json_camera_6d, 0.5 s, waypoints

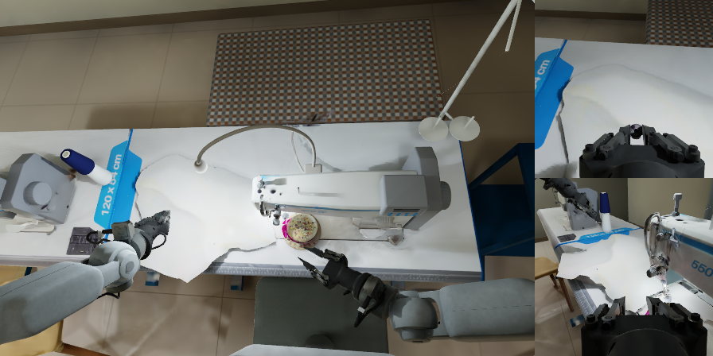R 99 207 908, -69 -27 67, 54 -81 23, 32. L -300 103 994, 9 -32 94, 99 -10 -13, 18. Camera 1074, -14 -36 -92
{"right": {"position": [0.099, 0.207, 0.908], "rotation": [-0.476, -0.524, -0.706, 0.541, -0.807, 0.234], "gripper": 0.032}, "left": {"position": [-0.300, 0.103, 0.994], "rotation": [-0.133, -0.942, -0.308, 0.987, -0.096, -0.130], "gripper": 0.018}}

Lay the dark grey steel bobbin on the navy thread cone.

{"right": {"position": [0.099, 0.207, 0.908], "rotation": [-0.476, -0.526, -0.705, 0.543, -0.806, 0.234], "gripper": 0.032}, "left": {"position": [-0.484, 0.002, 0.987], "rotation": [-0.393, -0.868, -0.303, 0.907, -0.419, 0.026], "gripper": 0.006}}
